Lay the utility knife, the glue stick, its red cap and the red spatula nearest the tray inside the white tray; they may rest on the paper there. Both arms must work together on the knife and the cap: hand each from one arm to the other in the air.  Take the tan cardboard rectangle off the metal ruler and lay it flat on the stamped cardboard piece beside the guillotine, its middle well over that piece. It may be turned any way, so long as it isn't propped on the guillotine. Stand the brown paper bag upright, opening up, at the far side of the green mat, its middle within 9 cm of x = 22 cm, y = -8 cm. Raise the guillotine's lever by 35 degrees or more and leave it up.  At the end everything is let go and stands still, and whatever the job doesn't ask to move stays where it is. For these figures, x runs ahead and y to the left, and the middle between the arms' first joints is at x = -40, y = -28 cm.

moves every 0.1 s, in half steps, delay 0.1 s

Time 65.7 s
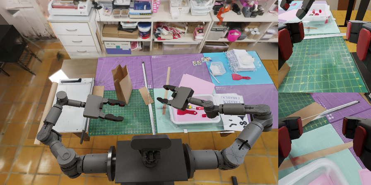C560 R543801423448562559553469579106e660704336 L461785374595531493491503400106e348739315

R433532522510522511500
R437534516510524517500e422584554
R434530511510526522500e409584547
R438524505514528525500
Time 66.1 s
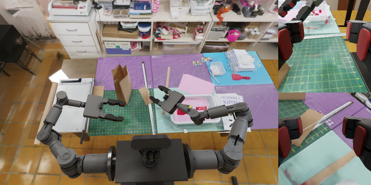C560 R531806427453553571568471567106e647722345 L461785374595531493491503400106e348739315

R442524498514530531500
R448522489514530535500
R454518482514532535500e389624479
R461510474514532535500e380612465
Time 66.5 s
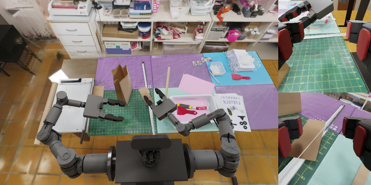C560 R521812426461535585587482547106e628748347 L461785374595531493491503400106e348739315

R463506469514530535500
R479504479507518521500
R490502489503504505500
hold
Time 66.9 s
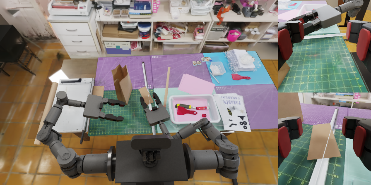C560 R515813422470521593595497531106e609766339 L461785374595531493491503400106e348739315

hold
hold
hold
R492524526
R482548551500496500500
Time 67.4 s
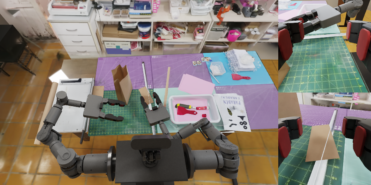C560 R515814423471521593595496531106e609766339 L461785374595531493491503400106e348739315

R485556540
R491554519
R494540507e479500499
R498528501e483496501
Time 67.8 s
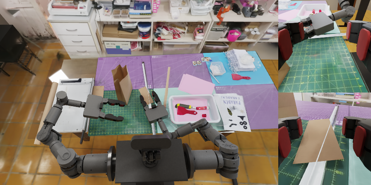C560 R513825430470521593595497532105e606767338 L461785374595531493491503400106e348739315

R500512500
R499504498
hold
hold
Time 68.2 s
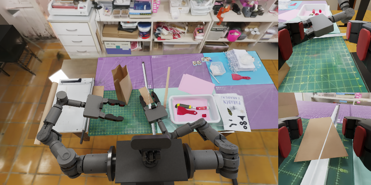C560 R512825430469520593595497532106e604767339 L461785374595531493491503400106e348739315

hold
R500502500500500500460
R500502500500500500460
R500500500500500500460
R499500498500500500460
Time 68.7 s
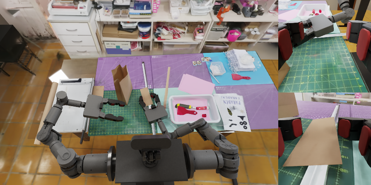C560 R512825430469520593595497532061e604767338 L461785374595531493491503400106e348739315

R501500502500500500460
R501500502500500500460
R500500500500500500460
R500500500500500500460
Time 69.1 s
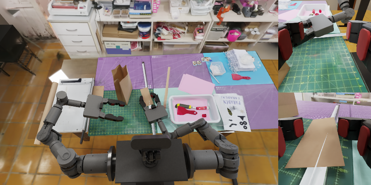C560 R513825431469520593595497532058e604767339 L461785374595531493491503400106e348739315

R500500500500500500460
R499500503
R498500505
R495500509
R496500511500500500460
R498500510500500500460
R498500510500500500460
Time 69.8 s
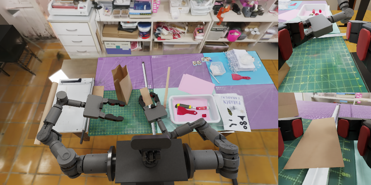C560 R512825432469520593595498532055e604766339 L461785374595531493491503400106e348739315

R498484505500500500460
R500468500
R504454489
R508442483e513468523
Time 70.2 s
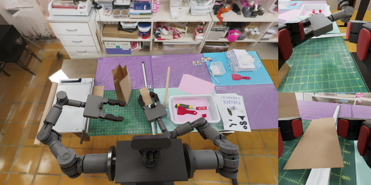C560 R511821431469521593594497533054e605764341 L461785374595531493491503400106e348739315

R511436477e511464524
R514432474
R508460483
R504490498
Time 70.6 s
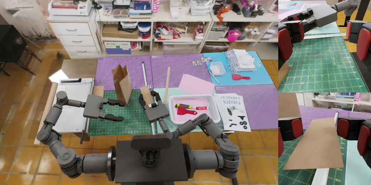C560 R513810427469521593595497532054e607759344 L461785374595531493491503400106e348739315

hold
hold
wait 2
R501480460498482501490
R502464420499462503490
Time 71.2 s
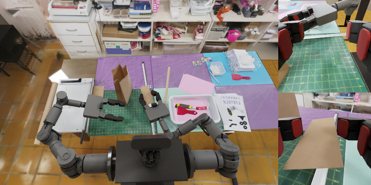C560 R513808423464522591593498537054e613755345 L461785374595531493491503400106e348739315

R508458413499458503490
R505460416499458503490
R501462416499456503490e594398507
R497468418501456502490e577396499
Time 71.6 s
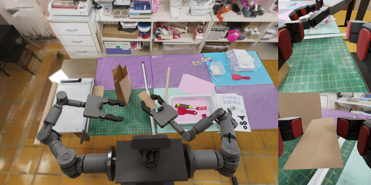C560 R514800405437521575576500565054e634739347 L461785374595531493491503400106e348739315

R499476423501456502490
R494474426499456503490
R493480428499456503490
R490484432501456502490
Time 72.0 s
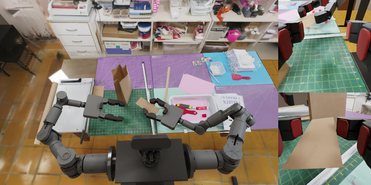C560 R512795390418519553555503584054e646722346 L461785374595531493491503400106e348739315

R487490433501454502490
R485492434501454502490
R484492437499456503490
R480492434499454503490
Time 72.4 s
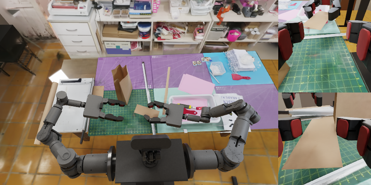C560 R509793377405518524525504597054e645712347 L461785374595531493491503400106e348739315

R489496461500474500490e459490517
R496498486500492500490
hold
hold
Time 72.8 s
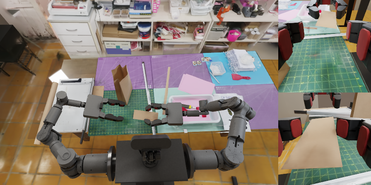C560 R507792370402517508509504600054e638709350 L461785374595531493491503400106e348739315

hold
hold
L530510497
L561516494
L574518492
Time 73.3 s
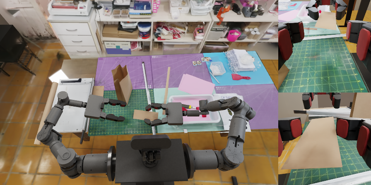C560 R507792370402517508509504600054e638709350 L468786373595530493491504400106e349740316

L574520492
L572522493
L572520493
L569518492
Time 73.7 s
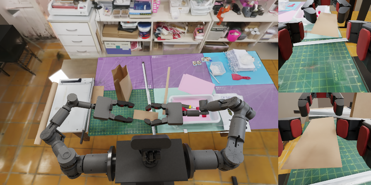C560 R507792370402517508509504600054e638709350 L483790371595530493491503400106e352743318

L563518493
L549516497
L543514498
L522508499500500500460
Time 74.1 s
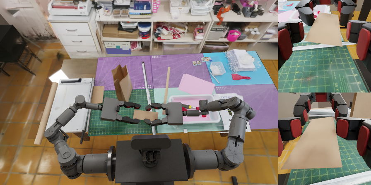C560 R507792370402517508509504600053e638709350 L494793370595530493491503400106e355745320

L506502499500500500460
L500500500500500500460
R503502501500502500460 L498502501501500502460
R500500500500500500460 L500500500500500500460
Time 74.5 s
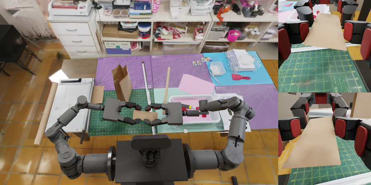C560 R507791370402516508509503600058e637709350 L496793370595530492491503400064e356746321

R500500500500500500460 L500500500500500500460e503510496
L498502501500500500460
L498504501500500500460
L503502501
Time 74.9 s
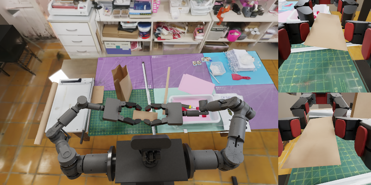C560 R507791370402517508509504600058e638709350 L496793370595529492491503400063e356747320

L504504500
L504504500
L506504499
L506502499
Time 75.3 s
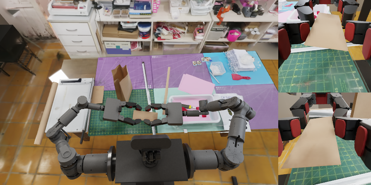C560 R507791370402517508509503600058e638709350 L496793370595529492491503400061e356747321

L504502500501500502460
L503502501501500502460
L502500499500500500460
hold
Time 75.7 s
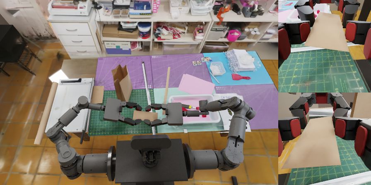C560 R507792370402517508509503600058e638709350 L497794370595530492491503400059e356747321

hold
R500500500500500500540
R500500500500500500540
R500502500500500500540
R500500500502500499514
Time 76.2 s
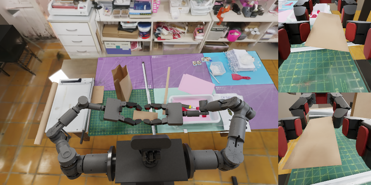C560 R507792369402517508509504600087e638709350 L497794371595530493492503400057e356747321

R501500502502500499521 L499500498500500500460
L500500500500500500460
L500502500500500500460
hold
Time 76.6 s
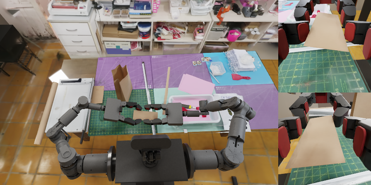C560 R507792370402517508509504600106e639709349 L497794370595530493491503400056e355747319

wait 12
R539492497 L447508505500488500490
R579486494 L392518510499478498490
R595484491 L369526513501472502490
R593482492 L371524512503470505490
R590482493 L374520510503472507490
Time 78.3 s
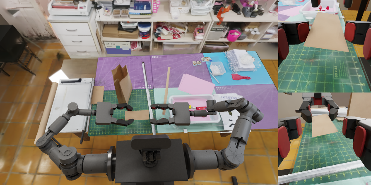C560 R522789369402517509509503600106e646706345 L476798372595531508507504400056e344745303

R591484493 L374520510502472510490
R556492496e514490487 L372520514504472514490
R513498499e496496502 L374522514504472518490
L375520516505472520490
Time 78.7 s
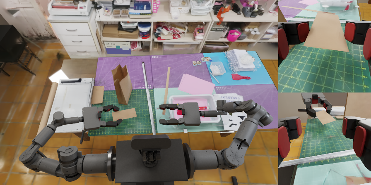C560 R537788367402518508509504599106e652703341 L449802374588538528526509404056e334735282

L372518518506472522490
L372518524505472524490
L373516531506472526490
L381514549511470524490
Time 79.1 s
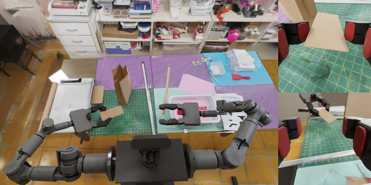C560 R537788367402518508509504599106e652703341 L420806380571551548545520413056e331720267

L389514565515468524490
L421508586518466516490
L449506599522466510490
L476510600521466501490
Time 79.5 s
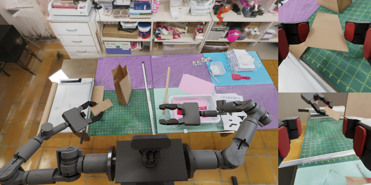C560 R537788367402518508509504599106e652703341 L403807395552552568559536428056e331716263

L489514595518466496490
L496514586516464492490
L501518572515464489490e516598543
L510512564514462487490e525594554
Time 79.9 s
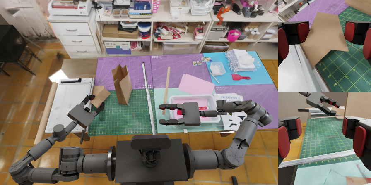C560 R537788367402518508509504599106e652703341 L401812415531540586578541453056e333735271

L513488567517462485490
L508494551511460482490
L511496537506458480490
L509496524502456477490
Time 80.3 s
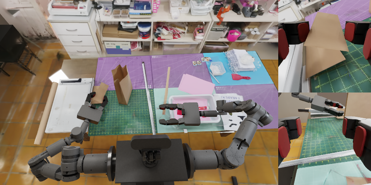C560 R537788367402518508509504599106e652703341 L402809426511529595591536479056e341754280

L506496517500456476490
L503496507496454473490
L502494499493454470490
L504496489489456467490e618556569
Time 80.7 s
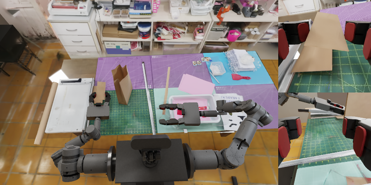C560 R537788367402518508509504599106e652703341 L404809429485531594598518510056e361775292

L502500481487458468490
L502524495492476482490
L497546508497494495490
L490556511
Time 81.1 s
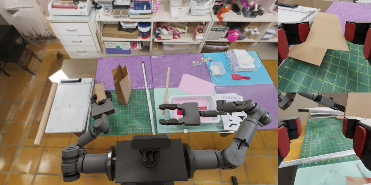C560 R537788367402518508509504599106e652703341 L403813428470541586595502532056e379783301

L492554511e504510480
L494544507e509512481
L497536504
L499518503500500500540
